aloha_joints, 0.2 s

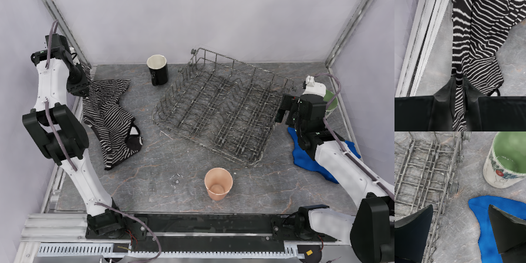R joints 9 70 40 -1 18 11, 363 -303 148, 85 -19 -50, -24 -97 -3, 88. L joints 19 123 119 -61 -4 -7, 464 468 153, 40 20 -89, 43 -90 -1, 9. Camera -110 17 858, 49 3 -87, 1 -100 -3
[0.330, 2.139, 2.082, -1.059, -0.068, -0.115, 0.10, 0.153, 1.221, 0.702, -0.019, 0.308, 0.200, 1.00]

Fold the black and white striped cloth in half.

[0.196, 2.135, 2.001, -0.990, -0.173, -0.158, 0.00, 0.153, 1.221, 0.702, -0.019, 0.308, 0.200, 1.00]
